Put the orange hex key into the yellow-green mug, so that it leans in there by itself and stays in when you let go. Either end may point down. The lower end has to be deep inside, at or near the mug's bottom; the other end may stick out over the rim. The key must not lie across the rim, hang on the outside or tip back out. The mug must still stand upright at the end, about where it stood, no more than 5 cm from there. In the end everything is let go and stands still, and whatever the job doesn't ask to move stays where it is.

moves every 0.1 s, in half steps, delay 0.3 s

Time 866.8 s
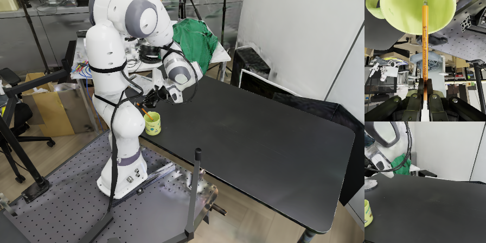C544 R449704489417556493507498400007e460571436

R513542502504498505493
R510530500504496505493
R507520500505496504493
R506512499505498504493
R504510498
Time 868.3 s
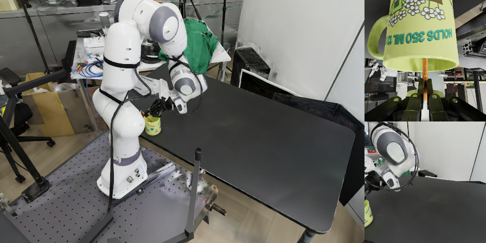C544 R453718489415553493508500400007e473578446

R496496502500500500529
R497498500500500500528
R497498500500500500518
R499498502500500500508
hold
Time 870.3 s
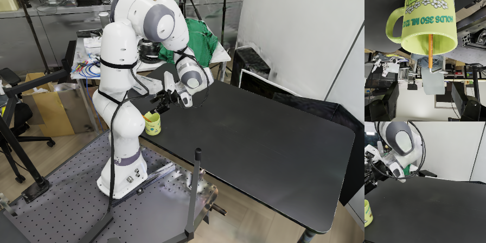C544 R462704492415552494508502400087e470575441

R510482483493500500500
R506496482493498500500
R506500482492498501500
R506500482493498500500
R506500482493498500500
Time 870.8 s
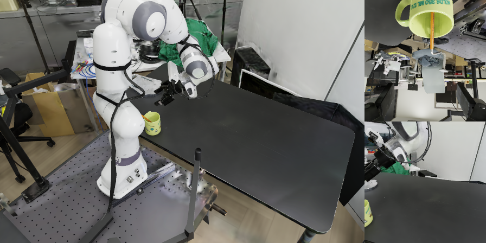C544 R465696493415553495508503400088e465572437

R505500486493500500500
R503500492
hold
hold
hold
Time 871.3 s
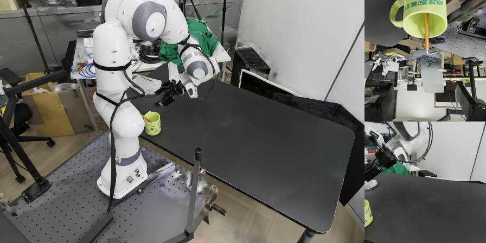C544 R466696491415553493508500400088e465572437

hold
hold
hold
hold
hold
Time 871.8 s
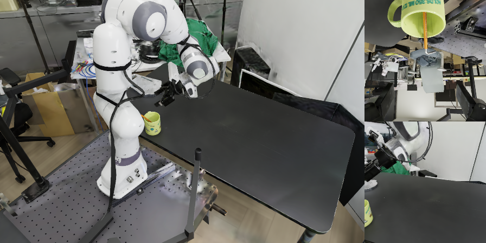C544 R465695491415553492508499400088e465572437

hold
hold
hold
hold
hold
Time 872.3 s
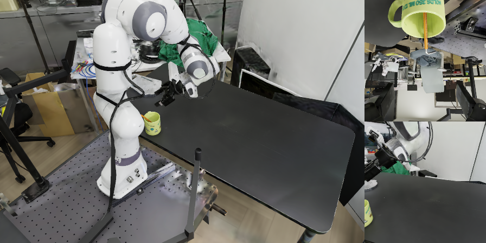C544 R466695491415553492508499400088e465572437

hold
hold
hold
hold
hold
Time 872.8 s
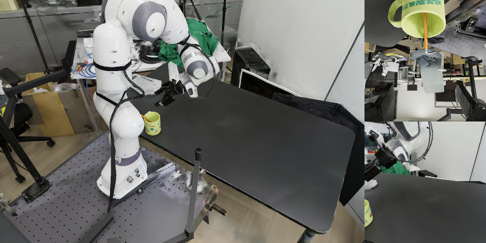C544 R466695491415553492508499400088e465572437

hold
hold
hold
hold
hold
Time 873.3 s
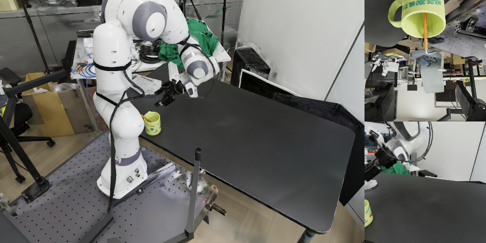C544 R466695491415553492508499400088e465572437

done
